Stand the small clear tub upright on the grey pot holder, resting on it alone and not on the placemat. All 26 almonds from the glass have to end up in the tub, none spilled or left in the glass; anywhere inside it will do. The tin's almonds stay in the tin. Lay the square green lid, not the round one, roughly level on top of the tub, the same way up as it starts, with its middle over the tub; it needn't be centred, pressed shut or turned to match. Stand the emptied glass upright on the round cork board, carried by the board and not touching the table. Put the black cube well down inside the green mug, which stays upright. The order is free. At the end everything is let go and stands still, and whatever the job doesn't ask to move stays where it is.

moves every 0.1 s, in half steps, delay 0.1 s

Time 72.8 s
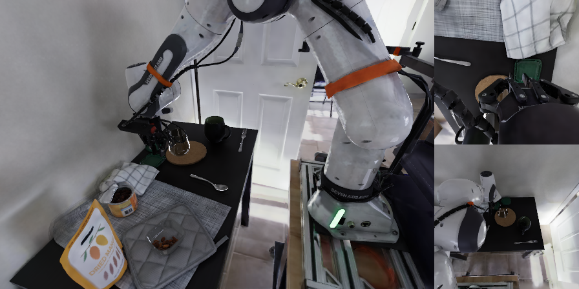C532 R436626426502600499408502539030e525495384

R489550505
R486546505
R485542507
R484538508502504504500
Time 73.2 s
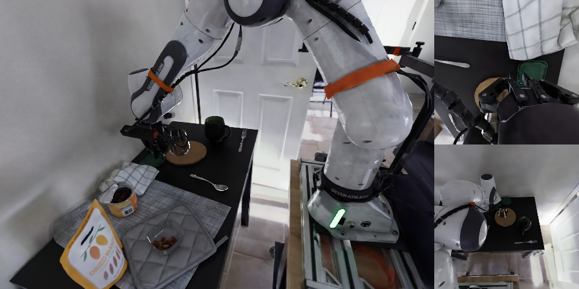C532 R437631425502600499408503539030e524497385

R484538508502504504500
R484536508502504504500
R481532509502504504500
R481526509502504504500
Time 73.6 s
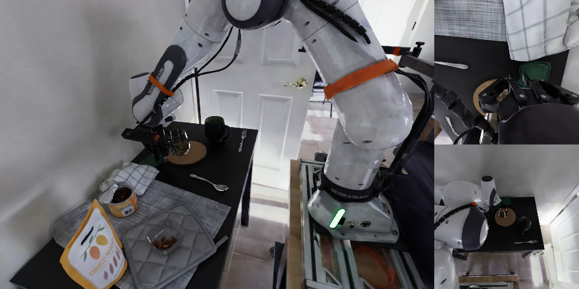C532 R437634425502600498408503539030e523498386

R481520509502504504500
R480518510504504505500
R480516510504504505500
R481516509502504504500
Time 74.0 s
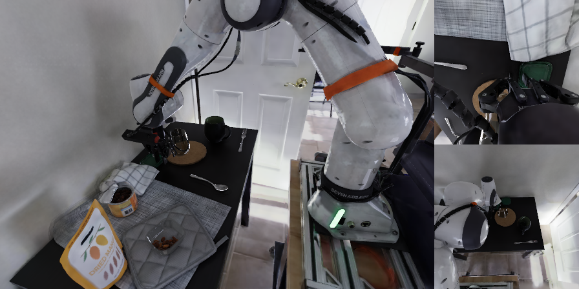C532 R437635425502600499408502539030e523499386

R486516509
R488514506502502501470
R491508506502502501470
R493504502502500501472
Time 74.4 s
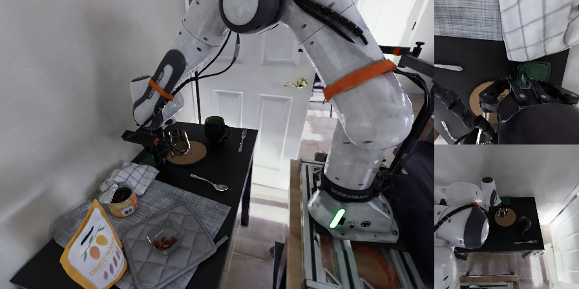C532 R435637426500600499408501540023e522500386

R500504500500500500482
R504504498500500500488
R504504498500500500488
R504504498500500500488
R504504498
R504504498
R504504498
R504504498
R504504498
R504504498
R504504498
R504504498
R504504498
R504504498
R504504498
R504504498
R504474498
R503442500
R502398501
R503354502
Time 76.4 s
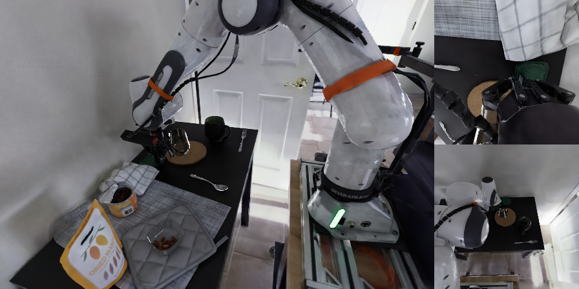C532 R434636426499600500409499540012e522500386

R512324487
R517354483
R524354468
R538368438496500495490
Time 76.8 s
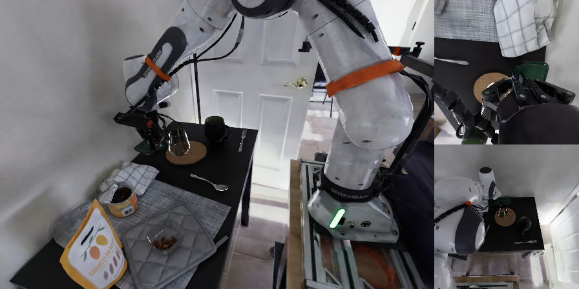C532 R432618428498600502409498540012e527492383

R546368413495500496490
R554384396495502496490
R560400388495504496490
R563418390495506496490
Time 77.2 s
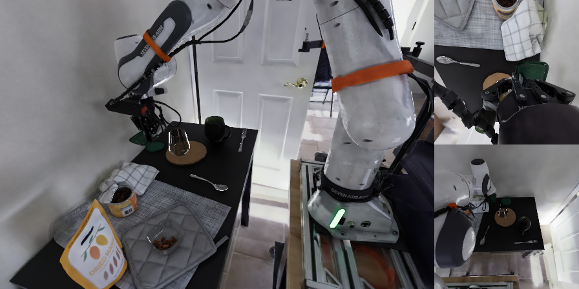C532 R434604419499600502409498541012e534484377

R554440418495506496490
R555454421497506498490
R556460417497508498490
R558462404497508498490
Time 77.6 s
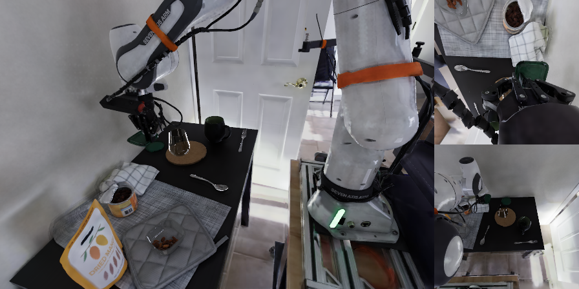C532 R439598407500600501410499544012e541478372

R546464423497506500490
R546464420
R547468418499506502490
R548472406499508502490
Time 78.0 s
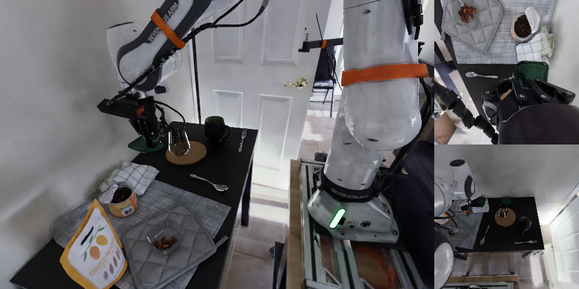C532 R443596396501600500411501546012e545475368

R540474425498506503490
R542478422499506504490
R543480420499506504490
R546482410499508504490
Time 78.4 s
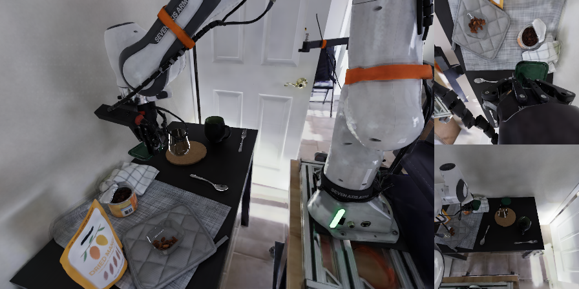C532 R447597385501600500413501549012e549473364

R539480429
R540482425498506503490
R541484423498506503490
R544486413500506503490
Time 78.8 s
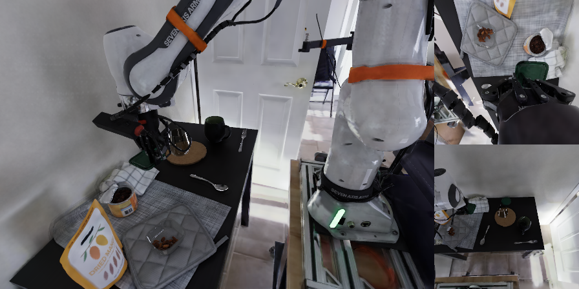C532 R451598374501600500414501552012e552471361

R536484430
R539486427500506503490
R539488427499506504490
R543492417499508504490
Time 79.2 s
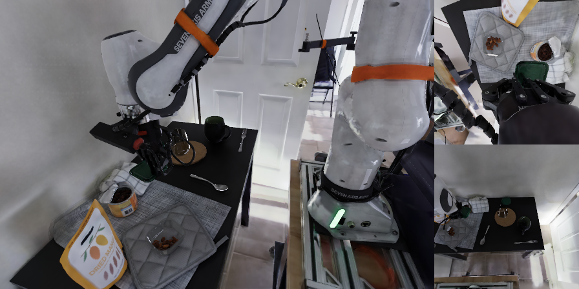C532 R455599363502600500416501554012e555470359

R537488435499506504490
R537490433500506503490
R539492429500506503490
R540498418500508503490
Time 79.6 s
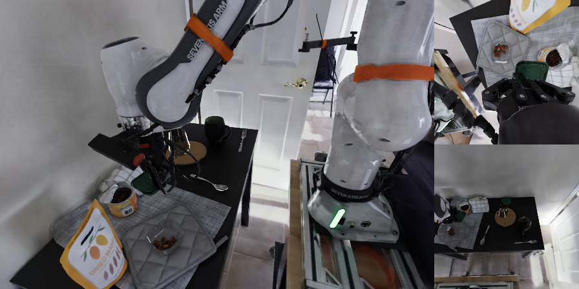C532 R459601353501600500418501557012e557469356

R534494436499506504490
R534500436499506504490
R534506436499506504490
R539512427500508503490
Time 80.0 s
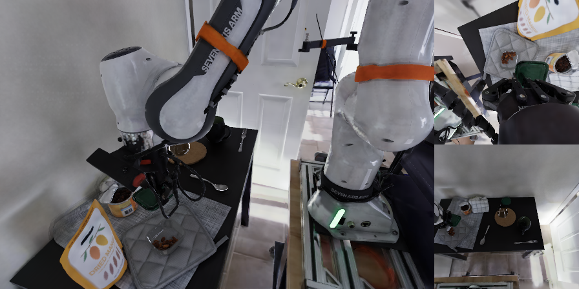C532 R462604342501600500419501559012e557469354

R532506442500506503490
R526522447
R520538455500506503490
R519552457500506503490
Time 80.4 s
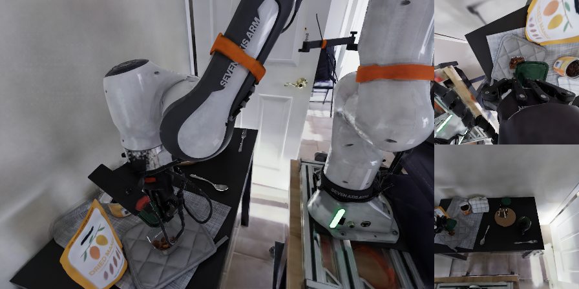C532 R467608333501600499421501562012e557469353

R515544466
R508544479
R501538491
R498536499
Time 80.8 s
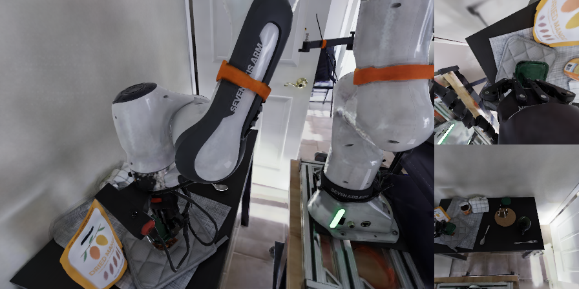C532 R469616328501600499423501564012e552471353

R497532500
R498526503
R495518504e486506492
R495512504e491504489
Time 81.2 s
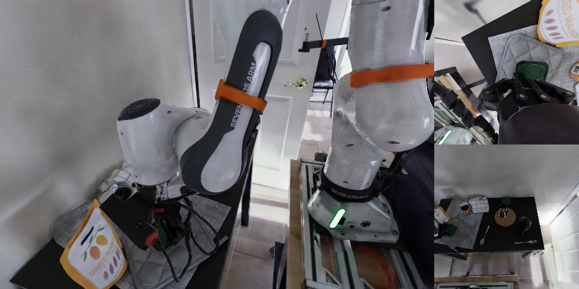C532 R470622327501600499423501564012e547473353

R494510501
R495508496
R494508498
R493502500
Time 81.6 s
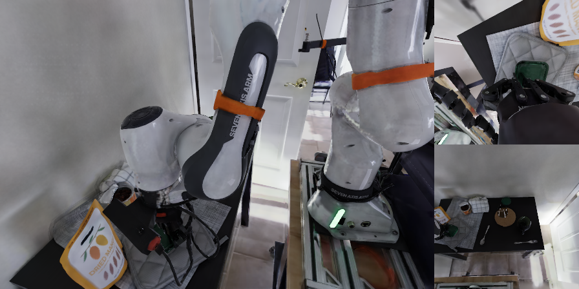C532 R470625328501600499423501564012e544474352

R494500501
R496498499
R496498499
R496496499
R496496499
R496496499
R497496500
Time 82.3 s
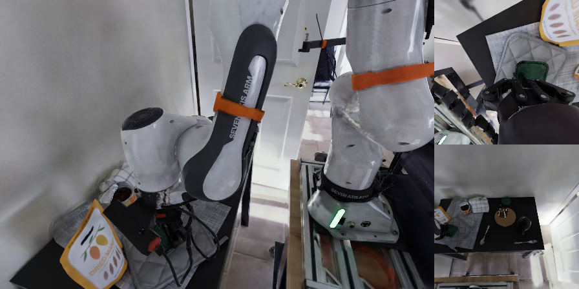C532 R469626328500600499423500564012e544475352

R497498500
hold
hold
hold
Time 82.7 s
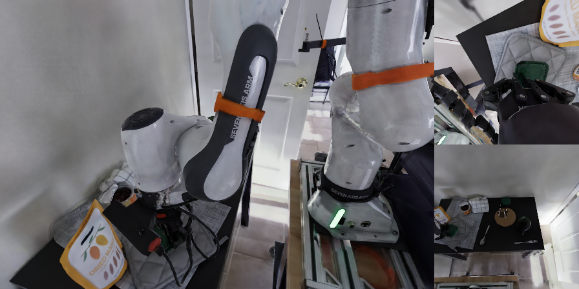C532 R469626328500600500423500563012e544475352

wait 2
R499498502500502500514
R500498500500502500514
R500498500500500500514
R500498500501500498507
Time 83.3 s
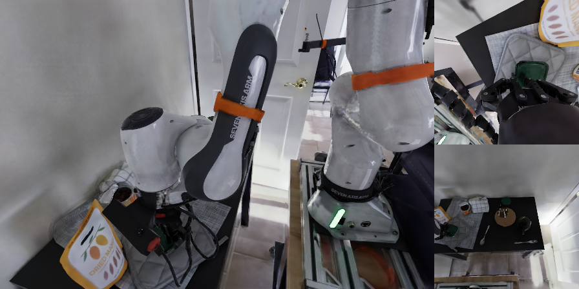C532 R469625328500600500423500564023e544475352

hold
hold
hold
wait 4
R502462501
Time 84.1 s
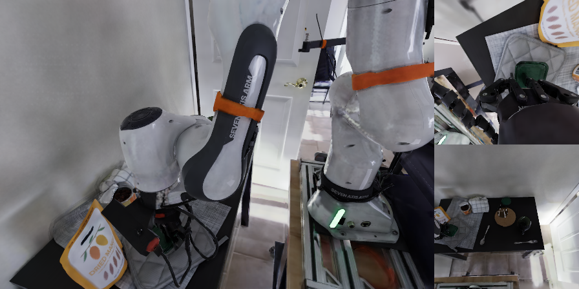C532 R469625328500600500423500564026e544474352

R503424500
R512388497499500502540
R526364492498500503540
R544354487498498503540
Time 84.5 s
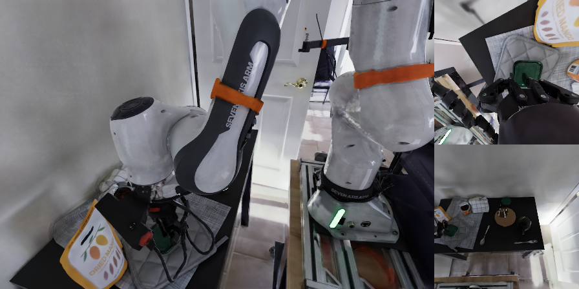C532 R468618328501600501424500565033e549472351

R558356488498496503540
R555398493499496502538
R546440499497496500529
R534476500497496500520
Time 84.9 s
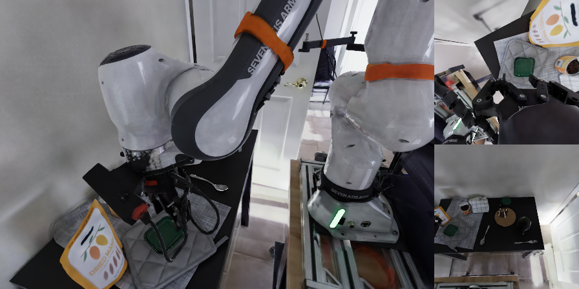C532 R471599326500600502424499565069e565467350

R526498502496496499512
R520504500496496499500
R516502499494496501500
R511498498496496502500
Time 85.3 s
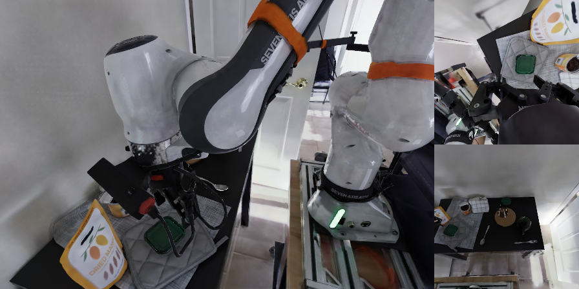C532 R474598326501600502424499565084e569466350

R504494501
R499494502
R496496502
R496500502
